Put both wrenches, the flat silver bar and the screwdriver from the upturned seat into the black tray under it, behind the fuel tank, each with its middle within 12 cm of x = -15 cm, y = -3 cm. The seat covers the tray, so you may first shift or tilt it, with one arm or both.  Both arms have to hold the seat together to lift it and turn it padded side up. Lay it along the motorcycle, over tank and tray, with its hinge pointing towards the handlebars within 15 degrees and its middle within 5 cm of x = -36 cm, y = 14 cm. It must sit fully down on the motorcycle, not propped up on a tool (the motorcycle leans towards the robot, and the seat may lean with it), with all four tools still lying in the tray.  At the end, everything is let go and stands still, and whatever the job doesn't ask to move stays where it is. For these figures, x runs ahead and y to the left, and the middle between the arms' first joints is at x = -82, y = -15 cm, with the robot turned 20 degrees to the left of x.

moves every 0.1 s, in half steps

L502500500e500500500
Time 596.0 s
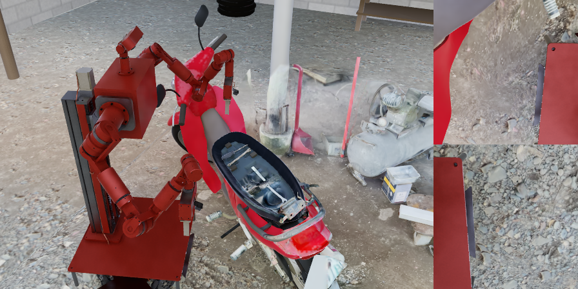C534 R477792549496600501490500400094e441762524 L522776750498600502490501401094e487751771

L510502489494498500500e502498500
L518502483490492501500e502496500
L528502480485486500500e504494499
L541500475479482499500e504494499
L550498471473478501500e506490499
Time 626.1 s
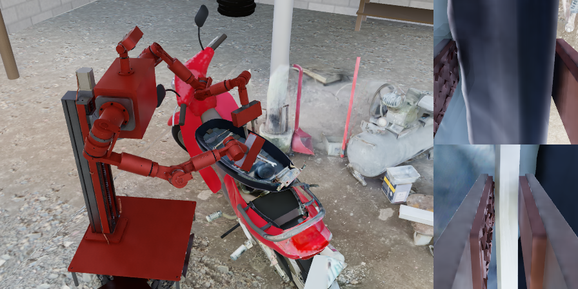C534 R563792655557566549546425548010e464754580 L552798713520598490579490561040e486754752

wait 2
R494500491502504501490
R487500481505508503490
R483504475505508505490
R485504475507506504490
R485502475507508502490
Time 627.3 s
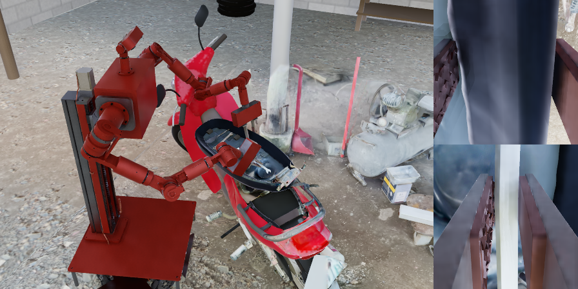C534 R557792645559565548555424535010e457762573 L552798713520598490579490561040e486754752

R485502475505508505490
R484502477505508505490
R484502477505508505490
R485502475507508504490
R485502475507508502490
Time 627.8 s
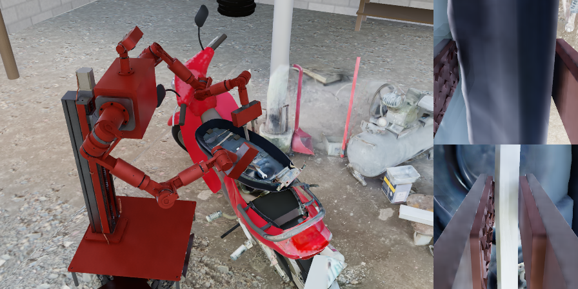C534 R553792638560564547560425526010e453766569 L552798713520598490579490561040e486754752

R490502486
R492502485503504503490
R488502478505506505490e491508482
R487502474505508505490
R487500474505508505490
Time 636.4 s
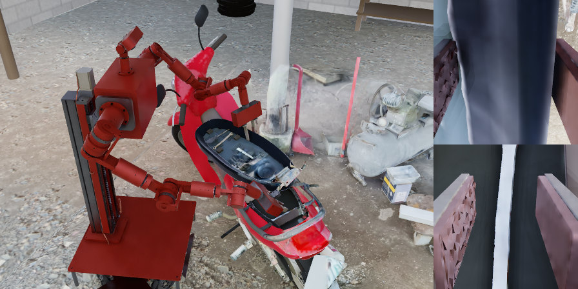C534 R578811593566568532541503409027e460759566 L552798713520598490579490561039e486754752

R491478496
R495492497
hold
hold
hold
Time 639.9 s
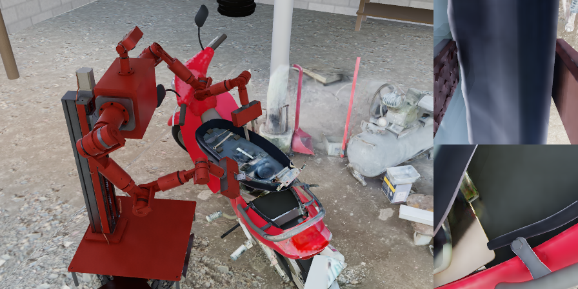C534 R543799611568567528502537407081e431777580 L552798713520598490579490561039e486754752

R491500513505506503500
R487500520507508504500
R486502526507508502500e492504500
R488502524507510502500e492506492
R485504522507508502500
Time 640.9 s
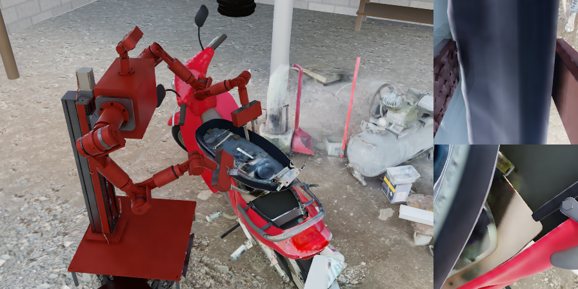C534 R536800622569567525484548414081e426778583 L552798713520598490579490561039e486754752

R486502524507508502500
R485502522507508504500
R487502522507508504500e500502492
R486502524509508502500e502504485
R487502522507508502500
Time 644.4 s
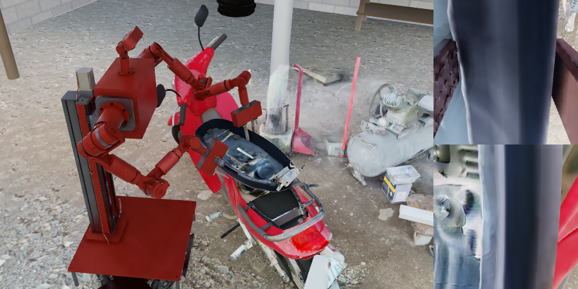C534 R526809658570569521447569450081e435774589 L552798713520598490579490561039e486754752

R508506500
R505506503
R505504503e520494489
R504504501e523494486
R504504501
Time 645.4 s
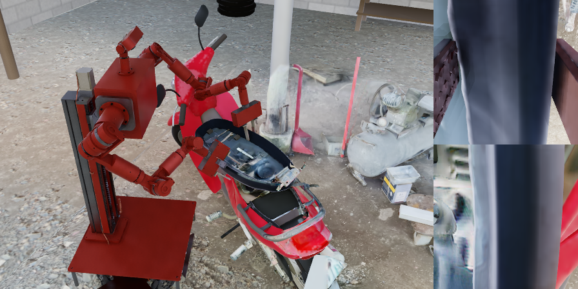C534 R528812659569569522447569451081e440772586 L552798713520598490579490561039e486754752

R506502500
R504504501
R502504501
R502502501
R502502501e515492494
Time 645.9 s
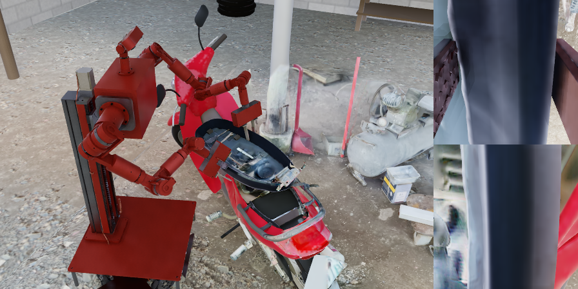C534 R529813659569569521446568451081e442771585 L552798713520598490579490561039e486754752

R504504501e517492494
R504502499
R500500500500500500460
R500500500500500500460
R500500500500500500460
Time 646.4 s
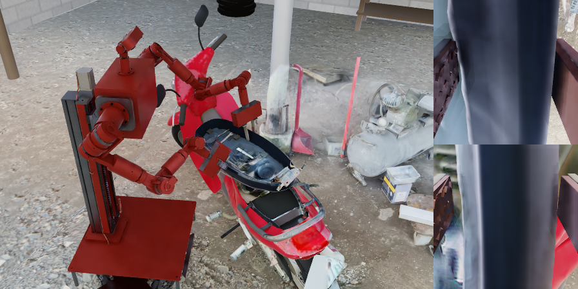C534 R529814659568570521446568450046e443771585 L552798713520598490579490561039e486754752

R500498502500500500460
R500498502500500500460
R500500500500500500460
R502500500500500500460
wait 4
R504488501498500499490 L503492503500498498490
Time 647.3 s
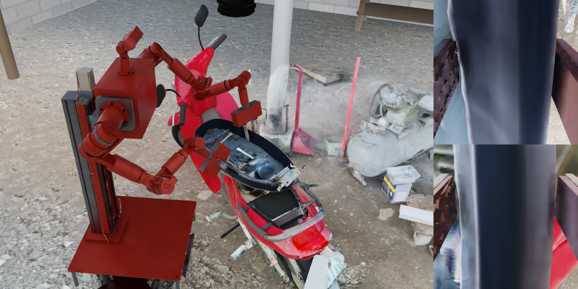C534 R529814659568570520446567450045e444770584 L552798714520598490578490562039e486754752

R511478501497498497490 L505482505500496498490
R515474502497496497490 L504480507500496500490
R515474502498498499490 L504482507498496500490
R515472502498500499490 L505480505498496499490
R511482501 L503486503
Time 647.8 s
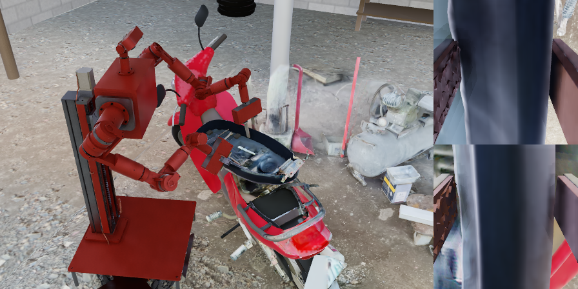C534 R532809659569570520449566444044e448768585 L552796716520598491575490565037e487754753

R514486498500498500490 L500488500498494500490
R521484495498494499490e529484484 L500488498498490500490
R525482494498492499490e530482482 L501488498498490500490
R525482494498492499490 L501490498498490499490
R525482494498494499490 L500488498498490499490
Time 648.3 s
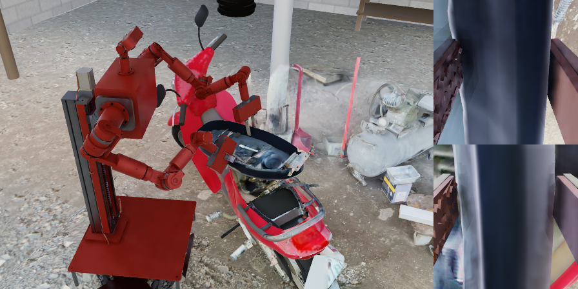C534 R537805658568570522454564438043e453764582 L553793717521597492569491572036e487753752

R523484494498494499490 L500488498498490500490
R523486494500492498490 L500492494496490501490
R524488490500492498490 L500496492496490501490
R526490487498492499490 L499496490498488500490
R526490489498492499490 L498496490498488500490
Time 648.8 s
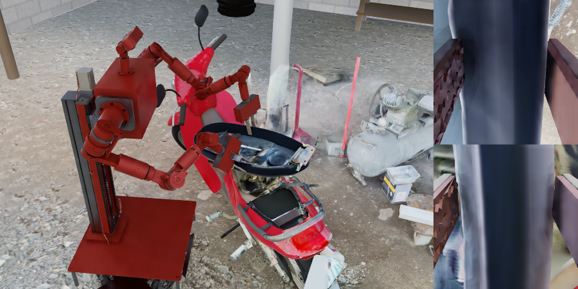C534 R543802656566570526461562432043e457761579 L553792716522597493561492579034e487753750

R526488489498492499490 L498496490496488501490
R526488489498492499490 L499496490496490501490
R526488487498492499490 L498498486498488500490
R526490487498492499490 L497500482496488501490
R523490486498492499490e503498495 L497500482496488501490
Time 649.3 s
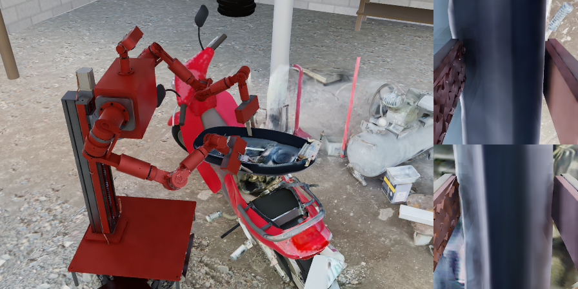C534 R549800652565571529468559426042e461758575 L552792714521597494553494585033e487753747

R523490486498492500490e501498496 L496500483497488503490
R524490488498492500490 L496498485497488503490
R524488488500492498490 L496498485496490501490
R524490488500492498490 L495500481496488501490
R523492486498490499490 L493502479497486503490
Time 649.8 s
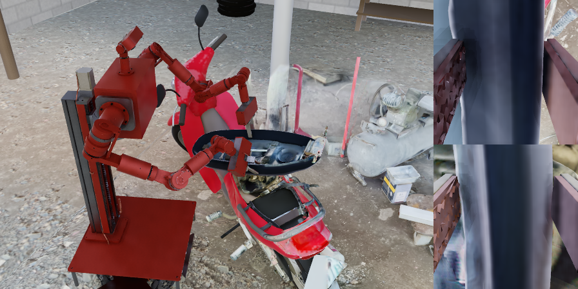C534 R555799648562571532476557421041e464756572 L552792710521598494543496590033e487753743

R523492486498490499490e504494499 L491502480497484503490
R526492487498490499490e503496503 L490500478497484503490
R522494488498490500490 L493500479497486503490
R520492491498488500490 L486502479497484505490
R520492491500486498490 L482500478497482505490
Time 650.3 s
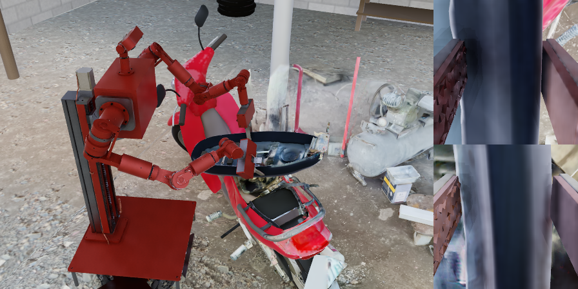C534 R561798644558572537487553416040e466754571 L549793705518598495530499595032e486753737

R520492491500484498490 L479500474497480503490
R519492493500488500490e506492507 L482502478497484503490
R514498497500490500490e502496514 L480504480497486505490
R508504500500490502490 L479508483499486504490
R506506500500488500490 L477510483499484504490
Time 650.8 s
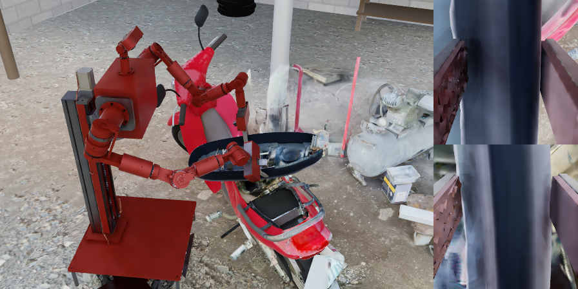C534 R564799641553573542497551414040e467752571 L544795701515599497517500599031e483754733

R508504500500488498490 L477510483499484504490
R506502500500492500490 L482508486499488502490
R501510504500496500490 L485512489499492502490
R499518504502496500490 L488520493499494502490e496508509
R497520505e489510515 L486524493497494505490e495510514
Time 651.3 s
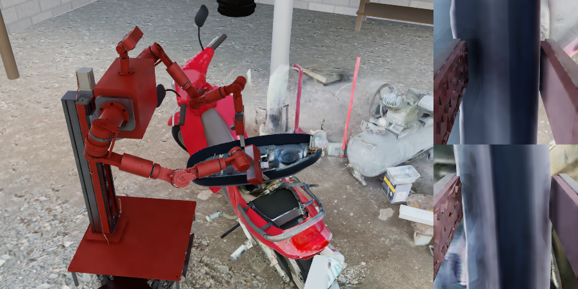C534 R564803641551573545504550414039e468751572 L539799699513599498508501600031e481756731

R497522505502498500490e490510517 L486524493499494504490
R498522507502496500490 L485522491499494502490
R499510504 L490514494
R499502504500500502537 L497504495498498500523
R499500504500502502537 L499500494498498500523
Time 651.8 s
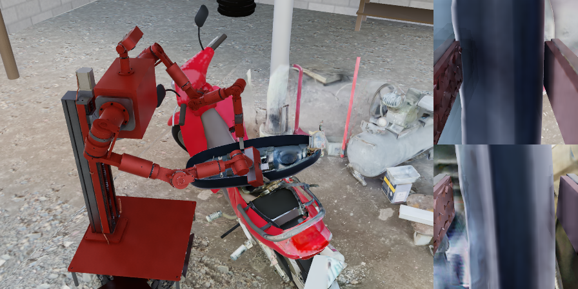C534 R565805642550572547506552415057e466752573 L539801698513599498505501600044e480757731

R499500504500500500527 L499500494498498500516
R498500500500500500507 L497500497
hold
hold
hold
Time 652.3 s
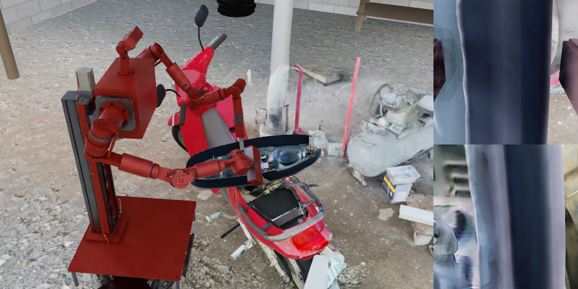C534 R565804643551572548506552415075e466752573 L539801698513599498504502600052e480757731

R494492493 L500502500
R489484488 L502506500
R486480487 L502508500
R486482487 L500508500e505500513
R488484486 L500508500e506500515
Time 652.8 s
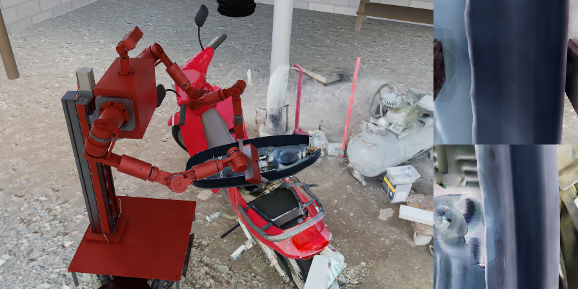C534 R562800641551572548506552415075e465754570 L538803697512599497504502600052e480758732

R489486488e489512499 L502506501
R492490492e488512503 L502504500
R490490494 L500502500500500500460
R492488492 L500502500500500500460
R492488494 L500500500500502500460
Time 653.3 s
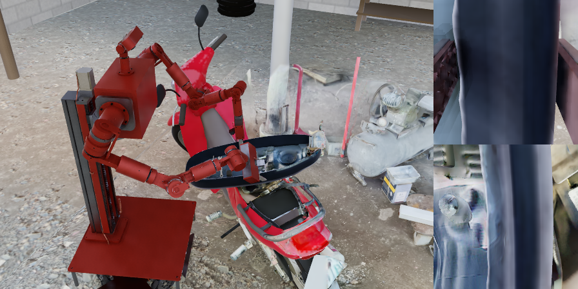C534 R560797639551572548506552415075e463756569 L538804698512599498504502600041e480758733

R494492493 L500500500500502500460
R494492493 L500500500500500500460
R494492493
R495494495e493506506 Le505498511
R495494495e492506508 Le507498511
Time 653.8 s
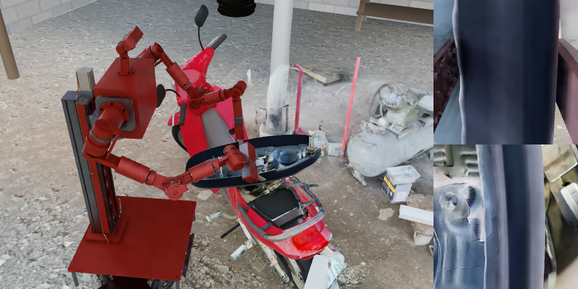C534 R558795636551572547506552415075e463757567 L538804698512599498504502600041e480758734

R495496497
R498496499
R497496497
R497496497
R497496497
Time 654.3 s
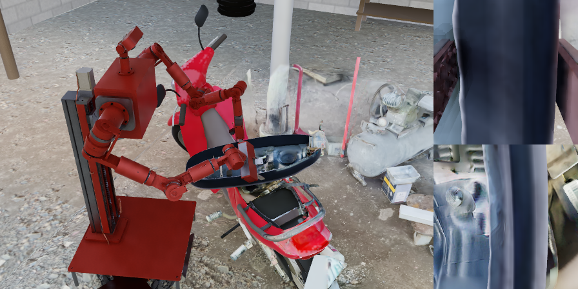C534 R557793637551572548507552415075e462758568 L538804698512599498504502600041e480758734

R497496497
R497496497
R497498497
R498498499e494504510
R498496499e495504512
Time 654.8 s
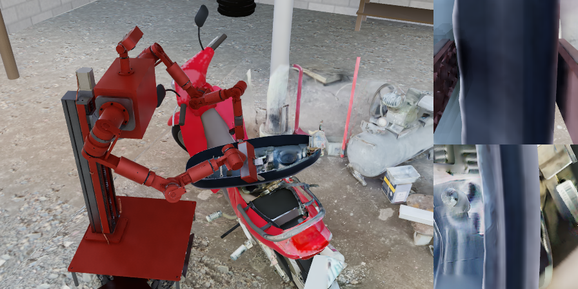C534 R557793635551572547506552415075e461759568 L538804698512599498504502600041e481758734

R499496496
R498496499
R497498497
R497496497 Le504498509
Le505498511
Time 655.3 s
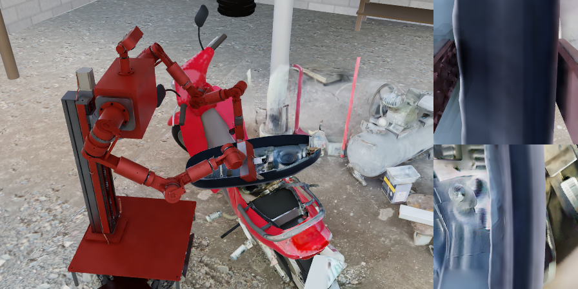C534 R556792635551572548506552415075e461759568 L538804698512599498504502600041e481757735

hold
hold
hold
R495496505500496498500e500500500
R485486520494484493500e502498501
R470472543486470487500e508492506
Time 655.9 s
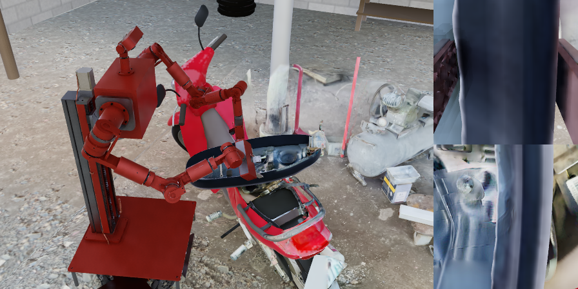C534 R554790638550572549515549414075e461759568 L538804698512599498504502600041e481757736

R453462559483458482500e508490508
R439454569479446476500e511488510
R422452576474436472500e513486509
R408454577471432468500e513484511
R401462571471430466500e511486512
